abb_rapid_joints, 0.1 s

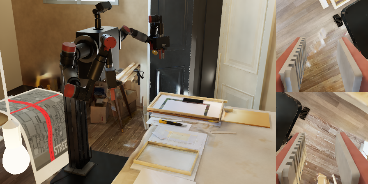R joints 166 -43 -104 -99 85 151 11, 352 -461 307, 7 5 -100, 50 -87 -1, 24. L joints -136 -37 110 -134 -90 126 -35, 349 459 306, 7 -5 -100, -49 -87 0, 25. Torso joints 648. Base. Head 0 58. Camera 960 -1758 853, -32 88 -34, 94 34 0
T_ROB_R: MoveAbsJ [165.6,-42.8,-103.8,-98.9,84.8,150.8,11.0], vmax, fine, tool0;
T_ROB_R: g_MoveTo 23.6;
T_ROB_L: MoveAbsJ [-136.1,-36.8,109.6,-134.1,-89.8,125.7,-34.6], vmax, fine, tool0;
T_ROB_L: g_MoveTo 24.8;
Set_torso [648.3];
Set_base [0.0,0.0,0.0];
Set_head [0.0,58.0];

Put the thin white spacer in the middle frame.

T_ROB_R: g_MoveTo 23.8;
T_ROB_L: g_MoveTo 23.7;
Set_base [7.3,6.1,0.0];
